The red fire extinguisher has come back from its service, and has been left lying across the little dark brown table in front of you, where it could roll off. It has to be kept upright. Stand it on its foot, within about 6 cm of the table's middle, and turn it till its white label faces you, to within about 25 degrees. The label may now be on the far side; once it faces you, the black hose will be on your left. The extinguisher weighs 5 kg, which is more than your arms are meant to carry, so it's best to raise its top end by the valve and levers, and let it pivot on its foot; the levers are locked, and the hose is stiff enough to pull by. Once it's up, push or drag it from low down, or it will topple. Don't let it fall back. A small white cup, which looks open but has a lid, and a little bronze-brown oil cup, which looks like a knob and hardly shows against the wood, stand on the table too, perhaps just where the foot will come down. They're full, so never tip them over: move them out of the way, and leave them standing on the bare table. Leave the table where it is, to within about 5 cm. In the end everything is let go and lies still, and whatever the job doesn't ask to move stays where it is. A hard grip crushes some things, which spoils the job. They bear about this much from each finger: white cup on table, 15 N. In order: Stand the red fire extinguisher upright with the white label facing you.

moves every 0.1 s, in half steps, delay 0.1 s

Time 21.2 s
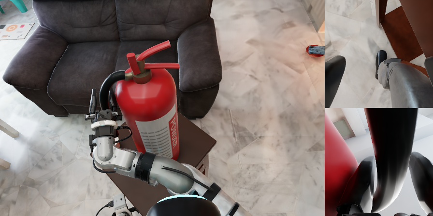C555 R455607344488475596404478483033e504624286 L445759294489589544595497530090e459674260

R496538482490498499500
R495540463490494499500
R497534447492490499500
R491534431496476498505
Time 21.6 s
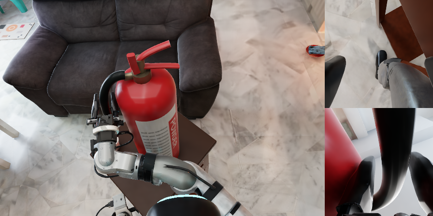C555 R456611340489478597404477484033e508625290 L445759294489589544595497530090e459674260

R482534420500462496505
R485538408498444496500
R488538398496432496500e567500539
R506536392494424497500e585498540
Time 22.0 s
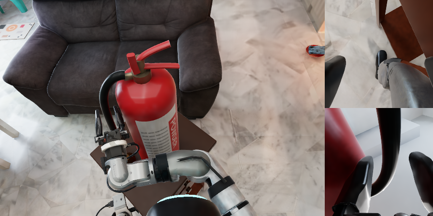C555 R458615330467476591410479462037e519626297 L445759294489589544595497530090e459674260

R521536389492420497500
R552532397494422501500
R572524400497426508500
R588530416497436510500
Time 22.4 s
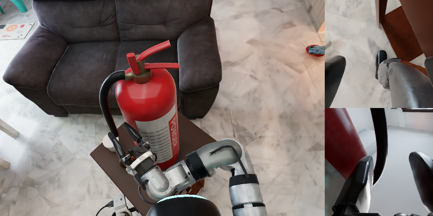C555 R467620319438478575428479434037e537627301 L445759294489589544595497530090e459674260

R591534426495444510500
R593544453491460509505
R591548469487470509505
R589548490487482509516e605522410
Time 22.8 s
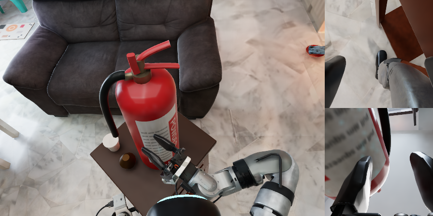C555 R489629313423478560446474420042e567631292 L445759294489589544595497530090e459674260

R592544507489490511514e583510408
R593532517493496509519
R598520527499504510513
R604524530497510506518
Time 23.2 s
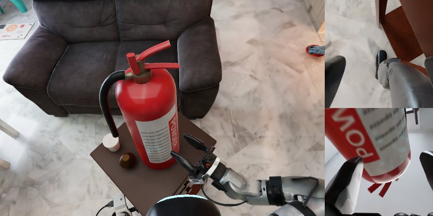C555 R508636317424477561445471422066e580630276 L445759294489589544595497530090e459674260

R608524530497510506512
R600520524493510505515
R591518517489508505510
R566516506485504507509
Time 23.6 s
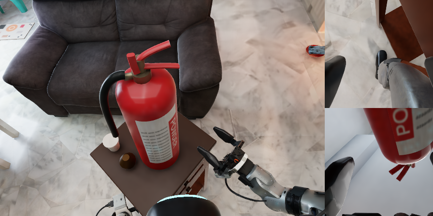C555 R527638322429477567439471426085e584625266 L445759294489589544595497530090e459674260

R550516501485502507505
R522516498487498507500
R506514499489498507500
R494512497491496505500
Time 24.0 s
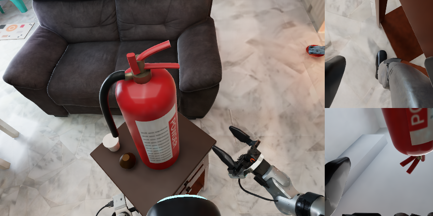C555 R535639322431479569438468428089e584623262 L445759294489589544595497530090e459674260

R492512497491498505500
R492510497493496505500
R492510497493498505500
R494504499
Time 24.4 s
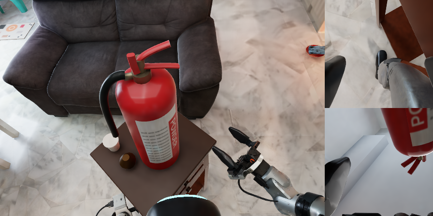C555 R534640322431479569439465429089e584623262 L445759294489589544595497530090e459674260

R494500499
hold
hold
hold
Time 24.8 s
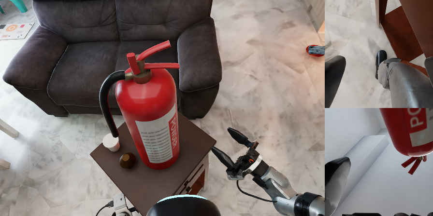C555 R534640322431479569439464429089e584623263 L445759294489589544595497530090e459674260

hold
hold
hold
hold
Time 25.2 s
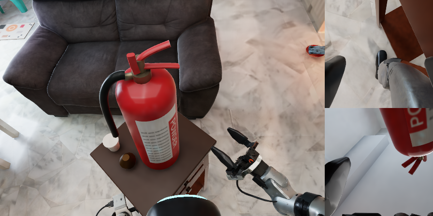C555 R534640322431479569439464429089e584623263 L445759294489589544595497530090e459674260

hold
hold
hold
hold
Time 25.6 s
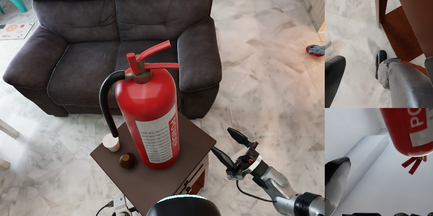C555 R534640322431479569439464429089e584623263 L445759294489589544595497530090e459674260

hold
hold
hold
hold
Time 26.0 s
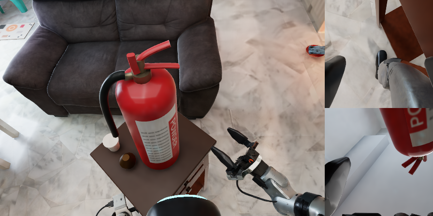C555 R534640322431479569439464429089e584623263 L445759294489589544595497530090e459674260

done
